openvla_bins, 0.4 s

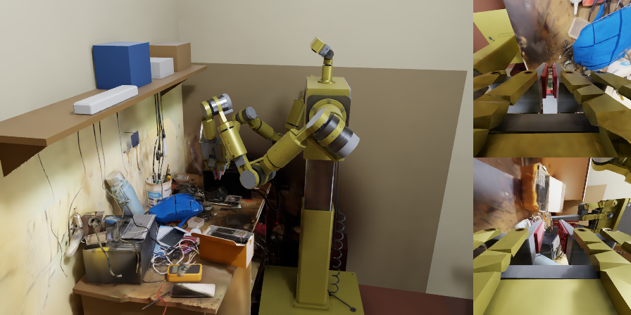R -68 52 1810, -21 69 -69, -9 -72 -69, 23. L -80 76 1765, 9 73 68, -97 -8 22, 6. Camera 928, 0 -94 -34

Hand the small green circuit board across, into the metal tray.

127 131 125 128 128 128 68 128 128 128 128 128 128 6
